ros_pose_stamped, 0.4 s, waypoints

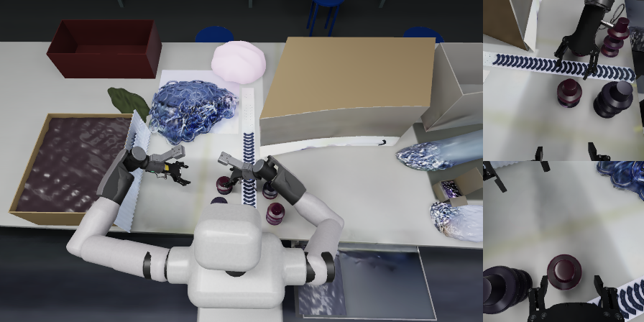R 424 56 132, 23 57 -79, 93 -37 0, 70. L 415 242 172, 12 -60 -79, -98 -19 0, 70. Camera -112 -23 1326, 46 2 -89, 2 -100 -1
right_pose: {position: {x: 0.4244, y: 0.0563, z: 0.1324}, orientation: {x: -0.783, y: -0.530, z: -0.269, w: 0.183}}
right_gripper: {position: 0.0704}
left_pose: {position: {x: 0.4154, y: 0.2417, z: 0.1718}, orientation: {x: 0.731, y: -0.601, z: 0.251, w: 0.203}}
left_gripper: {position: 0.0704}

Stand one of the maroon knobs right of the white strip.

right_pose: {position: {x: 0.4253, y: 0.0651, z: 0.1323}, orientation: {x: -0.775, y: -0.547, z: -0.258, w: 0.181}}
left_pose: {position: {x: 0.4056, y: 0.2430, z: 0.1723}, orientation: {x: 0.718, y: -0.619, z: 0.242, w: 0.206}}
